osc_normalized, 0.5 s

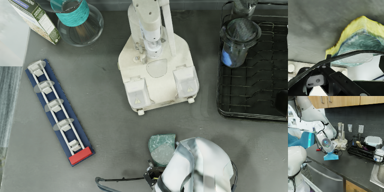R 446 28 31, 55 37 -75, -55 83 0, 82. Camera 323 -10 888, 31 11 -95, 3 -99 -10

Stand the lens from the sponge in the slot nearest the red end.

[0.001, 0.004, -0.006, -0.006, 0.003, 0.005, -0.49]
